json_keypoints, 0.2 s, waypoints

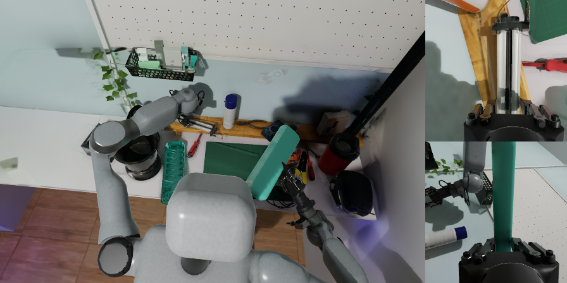R 382 -285 258, 69 57 45, -25 -40 88, 29. L 686 120 87, 35 -1 -94, -91 25 -34, 42. Camera -114 -40 1119, 56 3 -83, 9 -100 2
{"right": {"points": [300.0, -353.0, 203.8, 388.5, -275.2, 236.7, 376.2, -294.5, 279.6]}, "left": {"points": [643.9, 121.1, 199.5, 657.9, 127.9, 76.5, 714.0, 112.3, 97.7]}}

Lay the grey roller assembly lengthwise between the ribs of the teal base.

{"right": {"points": [300.1, -353.2, 203.5, 385.0, -281.0, 249.0, 380.0, -288.9, 266.7]}, "left": {"points": [644.1, 121.2, 199.4, 677.2, 122.6, 83.6, 695.3, 117.5, 90.5]}}
